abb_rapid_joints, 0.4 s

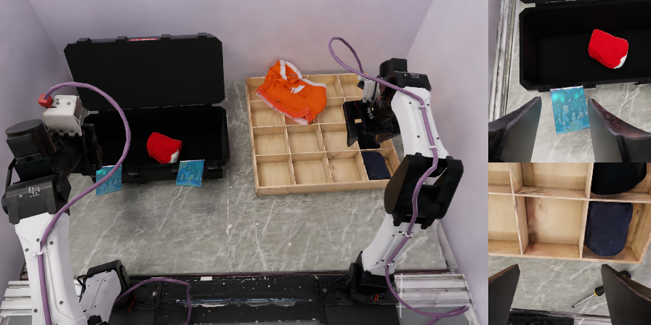R joints -8 105 100 -69 -6 -14, 370 -348 168, 28 6 -96, 13 -99 -2, 85. L joints 17 50 65 -46 15 9, 261 344 294, 87 0 -49, -1 -100 -1, 49. Camera -180 16 949, 52 -3 -85, -2 -100 2
T_ROB_R: MoveAbsJ [-7.8,105.2,99.9,-69.1,-5.8,-13.9], vmax, fine, tool0;
T_ROB_R: g_MoveTo 85.4;
T_ROB_L: MoveAbsJ [16.8,49.9,65.4,-45.6,14.7,9.2], vmax, fine, tool0;
T_ROB_L: g_MoveTo 49.5;

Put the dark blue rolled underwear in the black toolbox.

T_ROB_R: MoveAbsJ [-20.8,108.3,93.3,-61.1,-6.3,-22.8], vmax, fine, tool0;
T_ROB_R: g_MoveTo 84.3;
T_ROB_L: g_MoveTo 49.7;
